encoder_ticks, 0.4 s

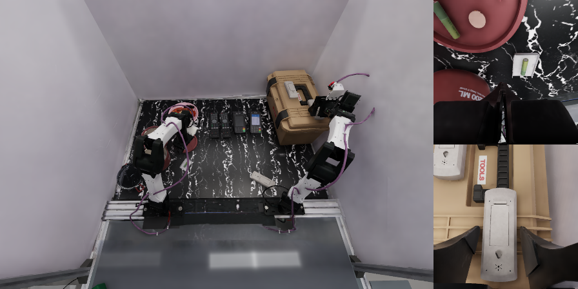R joints -32 100 88 -23 -32 -17, 453 -492 234, 87 6 -48, 7 -100 -1, 61. L joints -17 108 83 -68 -1 15, 291 228 71, -4 2 -100, -52 -85 0, 0. Camera -179 32 952, 50 0 -86, -1 -100 0
1684,3181,3053,1792,1685,1856,61,1854,3277,2990,1277,2038,2219,0

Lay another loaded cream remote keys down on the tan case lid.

1681,3171,3046,1786,1691,1849,61,1854,3277,2990,1277,2038,2219,0
